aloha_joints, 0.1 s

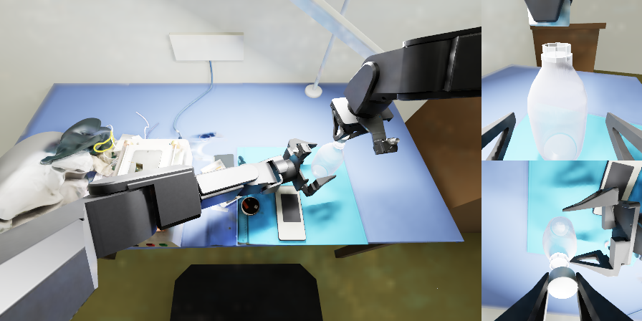R joints -90 41 117 -107 64 50 -47, 519 -215 190, 1 0 -100, -16 99 0, 29. L joints 37 -5 -83 60 36 -8 21, 508 -196 90, 31 -95 -5, -95 -31 -2, 99. Torso joints 62. Base. Camera 221 25 587, 50 -1 -86, -1 -100 0
[0.644, -0.079, -1.451, 1.048, 0.636, -0.142, 0.361, 0.99, -1.568, 0.720, 2.035, -1.862, 1.114, 0.869, -0.824, 0.29, 0.062, 0.000, 0.000, 0.000]

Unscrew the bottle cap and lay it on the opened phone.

[0.661, -0.147, -1.447, 1.178, 0.641, -0.133, 0.298, 1.00, -1.565, 0.721, 2.035, -1.863, 1.110, 0.870, -0.826, 0.00, 0.062, 0.000, 0.000, 0.000]
